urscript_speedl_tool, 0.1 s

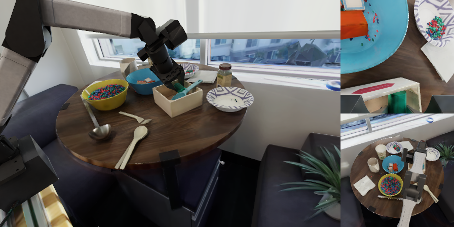R 5 284 565, 20 82 54, 81 -44 38, 28. Camera 335, -6 58 81, 100 10 0

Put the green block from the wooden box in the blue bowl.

speedl(in_tool([0.033, 0.040, -0.117, -0.29, -0.16, 1.02]), a=5)
rq_move(255)
